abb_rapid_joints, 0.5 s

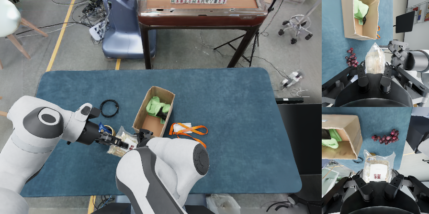R joints 25 -16 19 -153 83 155 31, 346 98 241, 17 64 -75, -97 25 -1, 85. L joints 53 -21 -43 -147 -55 95 8, 354 134 254, -18 -73 -66, -16 -64 75, 53. Camera 250 -20 880, 39 1 -92, 3 -100 0
T_ROB_R: MoveAbsJ [24.9,-16.0,19.0,-153.3,82.5,154.8,30.9], vmax, fine, tool0;
T_ROB_R: g_MoveTo 85.0;
T_ROB_L: MoveAbsJ [53.0,-20.5,-43.3,-147.3,-55.0,94.6,8.0], vmax, fine, tool0;
T_ROB_L: g_MoveTo 52.9;

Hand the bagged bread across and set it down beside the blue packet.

T_ROB_R: MoveAbsJ [20.7,-29.7,14.4,-159.4,69.3,145.0,39.9], vmax, fine, tool0;
T_ROB_L: MoveAbsJ [53.0,-20.5,-43.3,-147.3,-55.0,94.7,8.1], vmax, fine, tool0;
